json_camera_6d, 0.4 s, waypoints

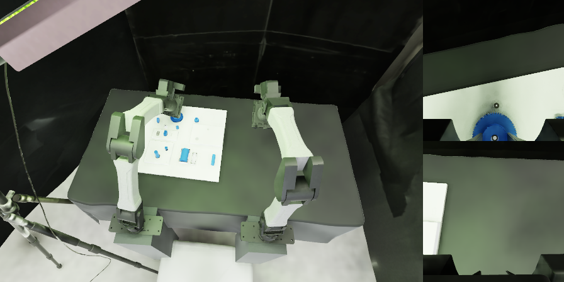R 197 -55 947, 2 2 100, 100 5 -2, 32. L -173 -126 1124, 20 -9 98, 94 29 -17, 30. Camera 932, 1 -52 -86
{"right": {"position": [0.197, -0.055, 0.947], "rotation": [0.055, -0.998, 0.016, 0.998, 0.055, -0.023], "gripper": 0.032}, "left": {"position": [-0.173, -0.126, 1.124], "rotation": [0.266, -0.954, -0.139, 0.943, 0.287, -0.168], "gripper": 0.030}}

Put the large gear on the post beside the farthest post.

{"right": {"position": [0.197, -0.055, 0.947], "rotation": [0.054, -0.998, 0.017, 0.998, 0.054, -0.022], "gripper": 0.032}, "left": {"position": [-0.173, -0.126, 1.124], "rotation": [0.265, -0.954, -0.141, 0.943, 0.287, -0.167], "gripper": 0.052}}
